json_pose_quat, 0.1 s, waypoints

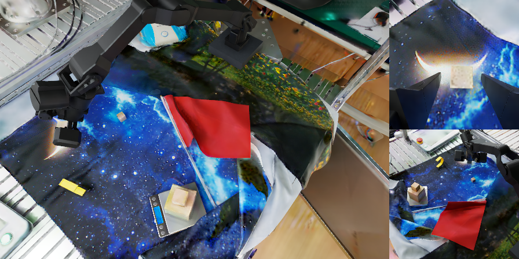R 590 -205 22, 40 -41 -82, -71 -71 1, 63. Camera 654 298 653, -40 -28 -87, -61 79 3
{"arm": {"position": [0.590, -0.205, 0.022], "rotation": [0.118, 0.882, -0.365, 0.275], "gripper": 0.063}}

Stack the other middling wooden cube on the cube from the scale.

{"arm": {"position": [0.591, -0.204, 0.022], "rotation": [0.120, 0.880, -0.364, 0.279], "gripper": 0.018}}
